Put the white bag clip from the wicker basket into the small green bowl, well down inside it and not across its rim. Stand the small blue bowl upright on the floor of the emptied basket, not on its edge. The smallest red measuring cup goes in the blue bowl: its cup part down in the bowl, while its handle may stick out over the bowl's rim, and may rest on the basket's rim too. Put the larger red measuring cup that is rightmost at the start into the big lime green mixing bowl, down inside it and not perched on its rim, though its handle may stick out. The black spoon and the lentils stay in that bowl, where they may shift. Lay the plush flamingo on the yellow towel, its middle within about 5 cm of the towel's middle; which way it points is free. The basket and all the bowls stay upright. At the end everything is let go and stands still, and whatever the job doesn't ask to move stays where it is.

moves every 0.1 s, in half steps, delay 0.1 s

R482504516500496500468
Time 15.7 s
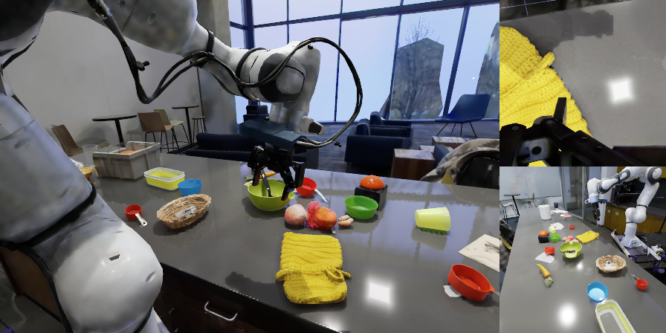C519 R508571391474597499424481562089e436477316

R466510534500494500468
R446514552500484497471
R434518565500476497481
R429522571501470496490
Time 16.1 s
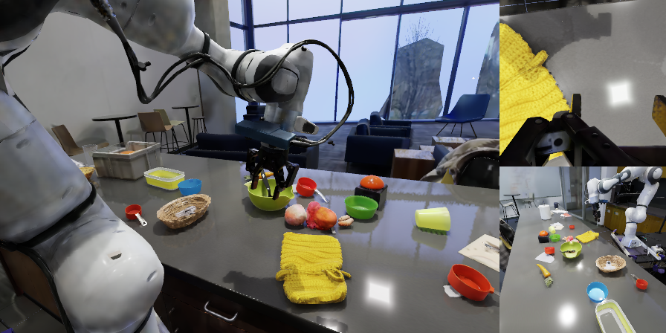C519 R503572396475597496420482557057e436477317

R427524570502466494500
R428524568502464494500
R430524567502462494500
R432522564504460495500
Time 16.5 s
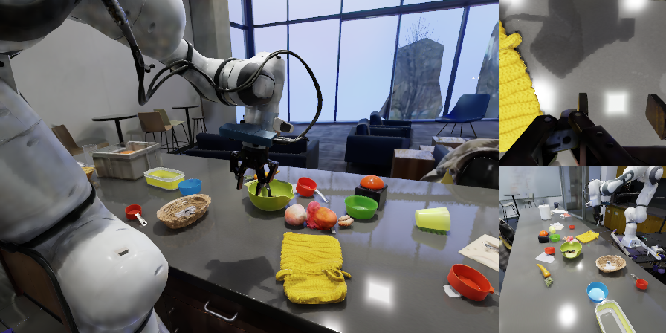C519 R493574406479598492411485543056e437477319

R435522563504460495500
R435522563504458495500
R436522565504458495500
R437520567502458494500
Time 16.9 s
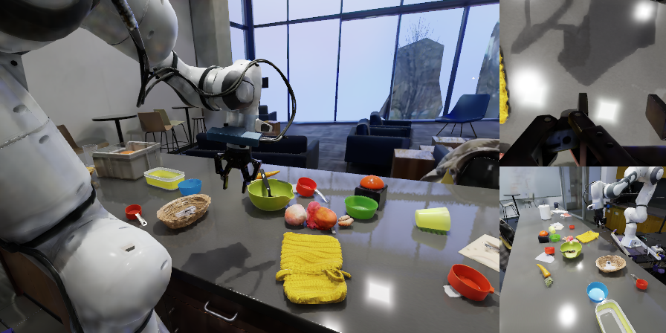C519 R482578415484598489404487524056e437476321

R438518569502458494500
R443518569502458494500
R446518569502458494500
R446518569502458494500
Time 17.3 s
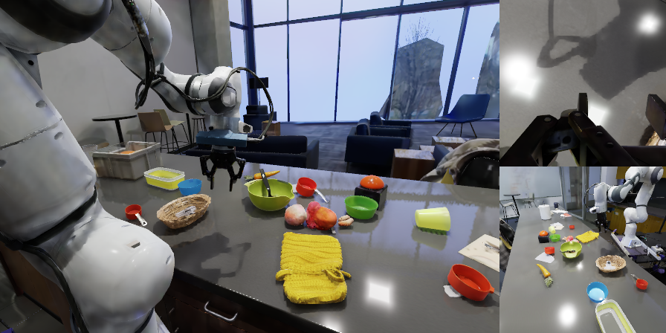C519 R472580425488599488401488504056e438476326

R446518569503458492500
R444516571503456492500
R444516571503456492500
R443516572503456492500
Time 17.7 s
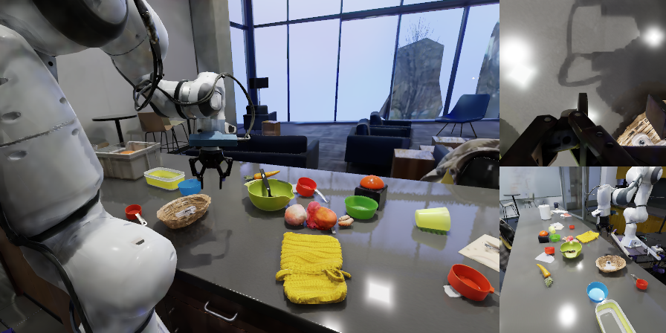C519 R462583434493599488402491484056e439477332

R443518572502458494500
R442518574502458494500
R443518575504458495500
R443518575504456495500
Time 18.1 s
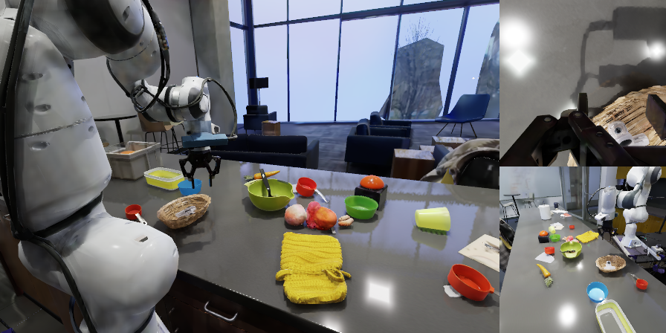C519 R452585444498599489407494465056e441478338

R443520575504456495500
R441520575505456497500
R441522575505458497500
R460516557505470497500
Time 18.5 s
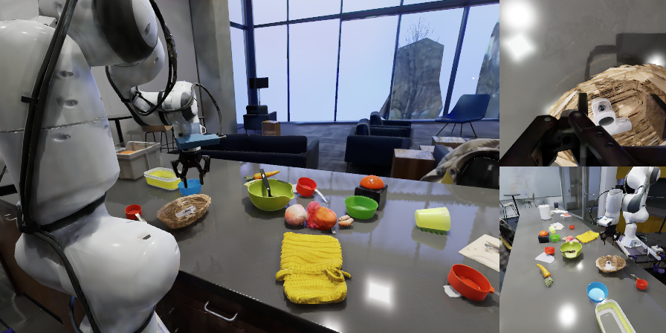C519 R443588453501600491416496446056e441479346

R465516551502472497500
R470516548502474497500
R468514546502474497500
R476512537502480497500
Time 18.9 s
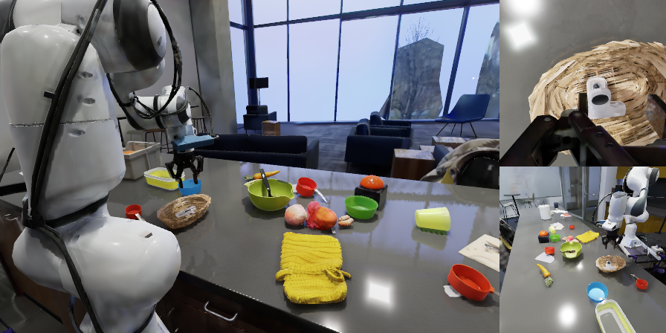C519 R438590459503600493423498437056e442481351

R480514532502486497500
R485516526501490498500
R486516524503492500500
R487516523501492498500
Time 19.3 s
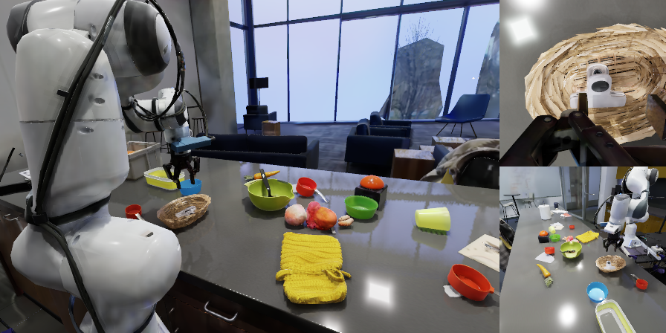C519 R435592463504600493426498433056e442483355

R488516521501492498500
R490514520501494498500
R490514520501494498500
R491512518502494497500
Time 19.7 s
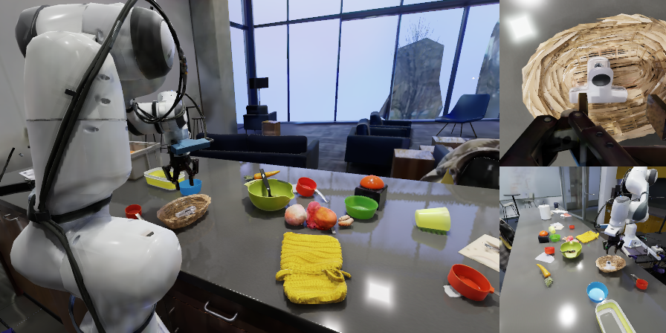C519 R433595464504600494427498432056e443484357

R493508515
R494504511
R497500508
R499498507
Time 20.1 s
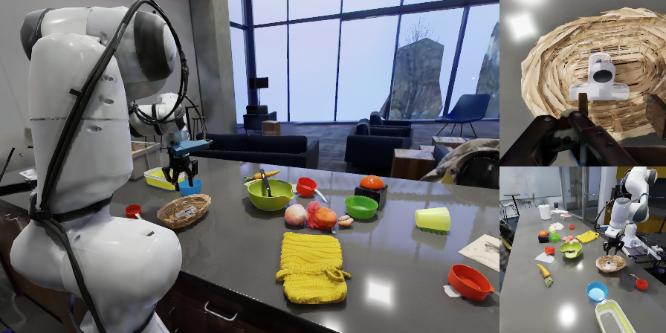C519 R432596465504600494428499431056e443484359

R499498507
R501500506
R499500504
hold
